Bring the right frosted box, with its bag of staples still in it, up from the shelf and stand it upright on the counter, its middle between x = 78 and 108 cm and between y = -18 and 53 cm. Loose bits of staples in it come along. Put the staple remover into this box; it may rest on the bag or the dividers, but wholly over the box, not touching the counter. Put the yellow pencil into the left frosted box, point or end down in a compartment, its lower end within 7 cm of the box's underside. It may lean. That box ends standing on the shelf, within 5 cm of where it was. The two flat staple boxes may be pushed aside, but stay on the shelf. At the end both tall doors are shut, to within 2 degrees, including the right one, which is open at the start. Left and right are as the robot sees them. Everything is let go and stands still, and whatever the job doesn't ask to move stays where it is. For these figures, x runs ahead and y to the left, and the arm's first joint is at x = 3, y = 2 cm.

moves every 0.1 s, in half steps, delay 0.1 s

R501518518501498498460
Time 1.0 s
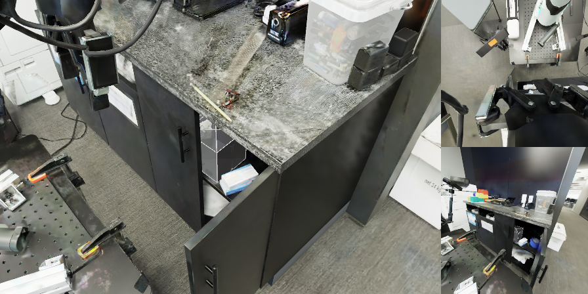C547 R453582347491599486438505578088e347505317

R502536539503498497460
R504552553505498497460
R506550552505498497469
R507548548505498497478
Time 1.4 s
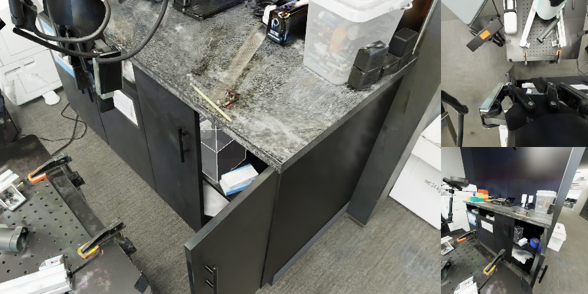C547 R454590356493599489436504577057e349505318

R503548551505498497487
R503550551505498497500
R505550550505498497500
R505548550505498497500
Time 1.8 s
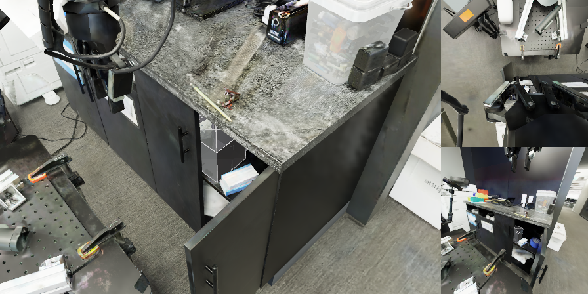C547 R455600366496600492435503576044e353504320

R505548550505498497500
R505550550505498497500
R505550548505498497500
R507550550505498497500
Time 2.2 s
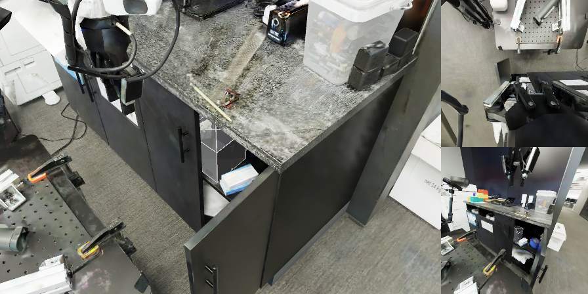C547 R456611377498600496434502575044e358504324

R507550550505498497500
R507550550505498497500
R507552548505498497500
R507550548507498496500
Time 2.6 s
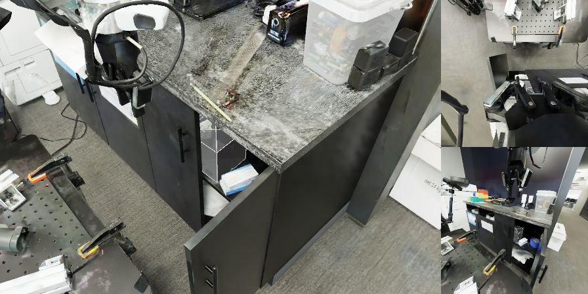C547 R457621387501600499432501574044e364505330

R505550550507498496500
R505550550506498498500
R505550550506498498500
R509550549507498496500
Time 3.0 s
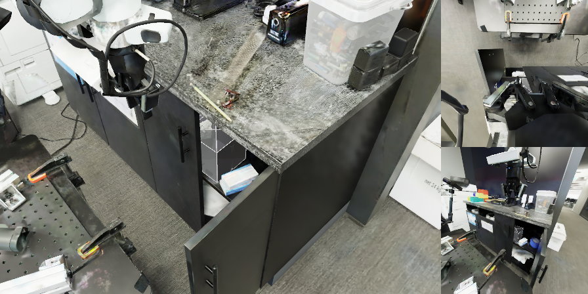C547 R458632397502600503431499573044e371507336

R509550549507496496500
R505550548507496496500
R506548552507498496500
R505548550507498496500
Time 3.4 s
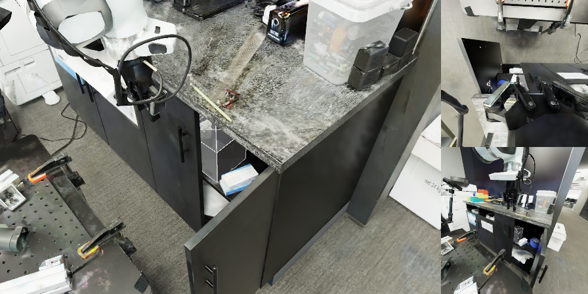C547 R460642407505600508430498571044e378510344

R505548550507498496500
R507550550507498496500
R505550550507498494500
R506550552507498494500
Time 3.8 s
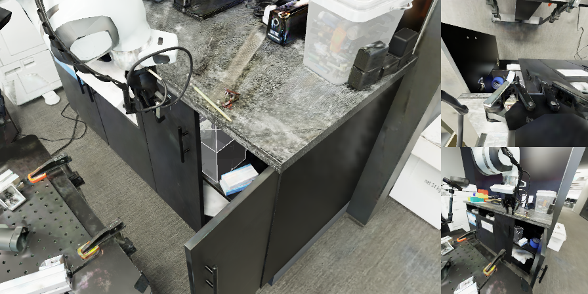C547 R460652417508599513428497570044e385515352

R505548550507498494500
R507550548507498494500
R507550548507496494500
R507554548507496494500
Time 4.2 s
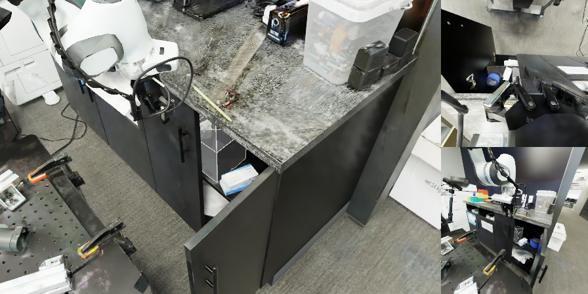C547 R461663427512598518427497568044e391522359

R509554547507498494500
R510554545507498494500
R508554545507498494500
R510554543506496492500
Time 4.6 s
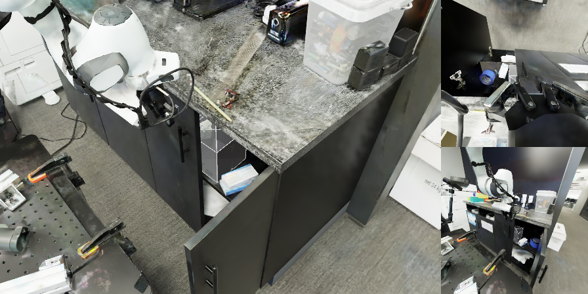C547 R462674436516596522425497566044e398531367

R511556541506496492500
R512558538506498492500
R516558537506498492500
R515554531506498492500
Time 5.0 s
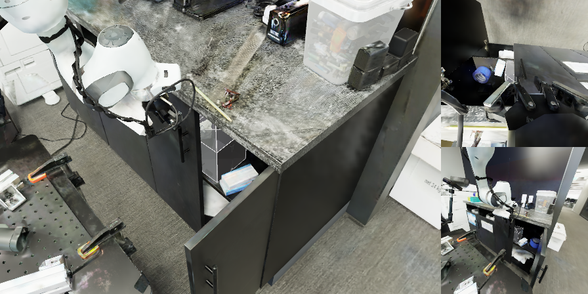C547 R465686444521594527424498565044e403542374

R511546526505498495500
R512536520503498497500
R508518512
R507514511503498497500
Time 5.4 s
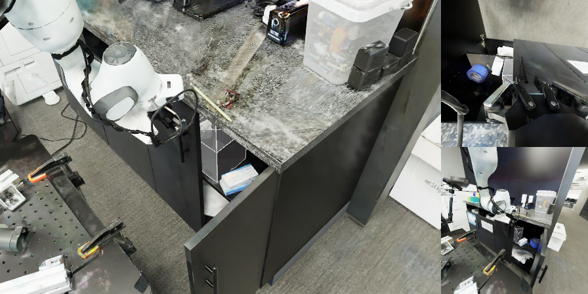C547 R467694448523593529423499564044e406550378

R505516509
R506522509
R506518509501498498500
R506510509
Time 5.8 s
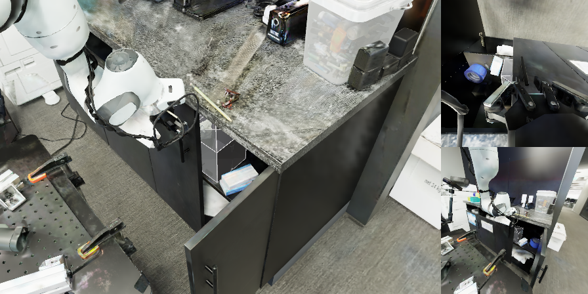C547 R468698449524592530422499563044e407554379

R503512505
R504514507501500498500
R506514507
R503508505
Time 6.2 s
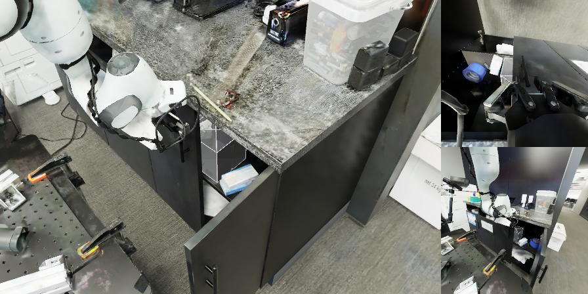C547 R468700450525592531422500563044e408556379

R502502501
hold
hold
hold
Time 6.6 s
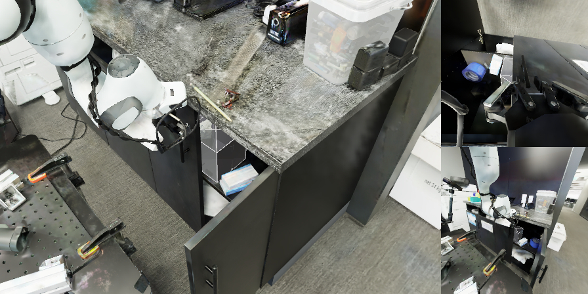C547 R468701450525592531422500563044e408557380

R500500500500498500460
R500500500500498500460
R500500500500500500460
R498500501500500500468
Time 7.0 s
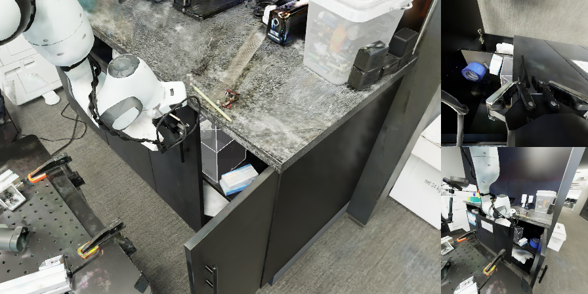C547 R469701450525592531422500563023e408557380

R488500493502504499478
R481500482500506500487
R464500473499510498488
R454500467498512499488
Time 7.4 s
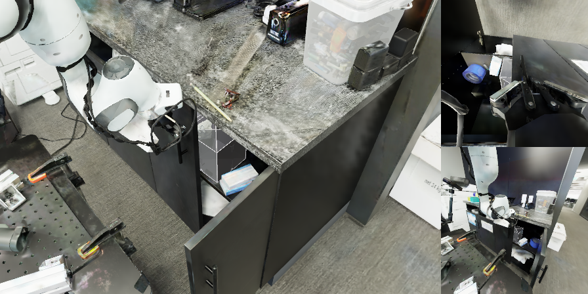C547 R464701448526591531425499566012e406556381

R446500467499514498488
R446500469500514500490
R450500474500512500490
R457500480498510499490
